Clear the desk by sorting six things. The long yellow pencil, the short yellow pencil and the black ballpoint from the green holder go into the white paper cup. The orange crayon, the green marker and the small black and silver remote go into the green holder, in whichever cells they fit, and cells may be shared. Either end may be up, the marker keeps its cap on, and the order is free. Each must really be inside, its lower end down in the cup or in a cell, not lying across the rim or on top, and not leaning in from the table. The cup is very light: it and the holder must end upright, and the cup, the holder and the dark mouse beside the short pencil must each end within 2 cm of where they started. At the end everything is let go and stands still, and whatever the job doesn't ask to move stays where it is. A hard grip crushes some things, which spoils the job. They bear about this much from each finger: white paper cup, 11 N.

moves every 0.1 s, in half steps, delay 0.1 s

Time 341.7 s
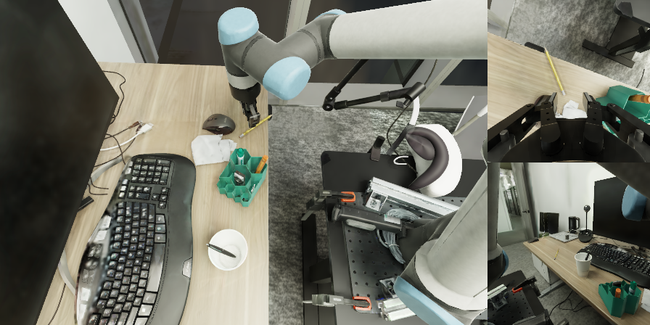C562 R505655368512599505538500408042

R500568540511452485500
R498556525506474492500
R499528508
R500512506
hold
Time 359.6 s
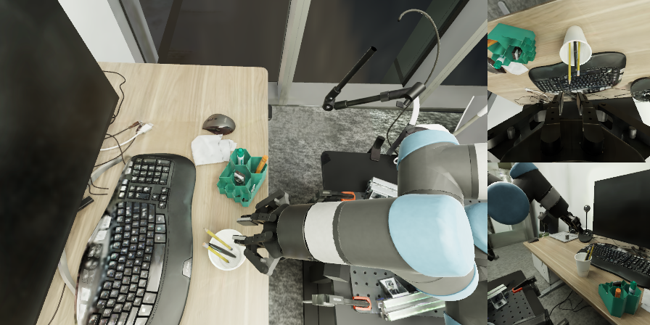C562 R499618278435574518473500404024

hold
hold
hold
hold
hold
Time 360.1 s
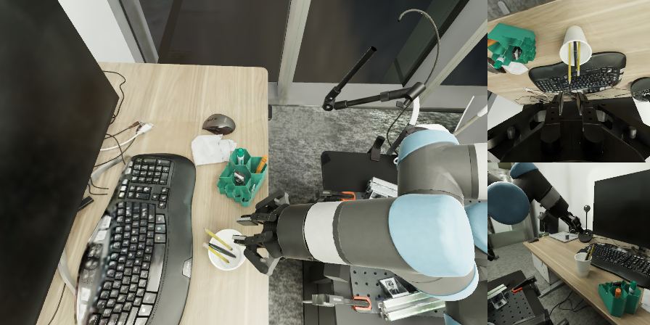C562 R499618279435574518473500404024

done
